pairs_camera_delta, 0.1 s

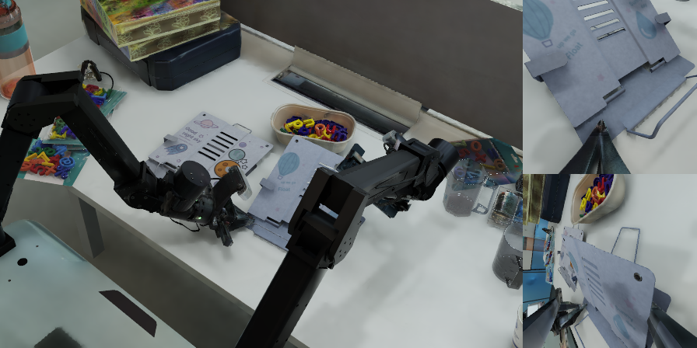R 180 13 1358, -49 -2 87, 68 62 40, 87. L -26 93 1400, 80 22 56, 29 67 -69, 0. Camera 1054, 1 -72 -70

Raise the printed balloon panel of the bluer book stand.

R: position x=-15 y=-6 z=-30 rotation rx=+7.0 ry=-0.9 rz=-10.6 grip=+1 | L: position x=-5 y=+7 z=+5 rotation rx=-0.4 ry=-0.8 rz=+1.4
